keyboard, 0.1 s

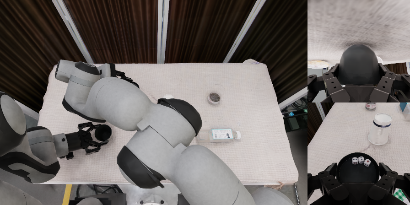R -104 795 430, 75 66 11, 13 2 -99, 79. L -223 834 218, 81 46 37, -41 0 91, 69. Camera 879, 1 91 41, 100 -1 0

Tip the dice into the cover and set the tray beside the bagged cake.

R> a2 r3 s14 e2 x40 L> x40
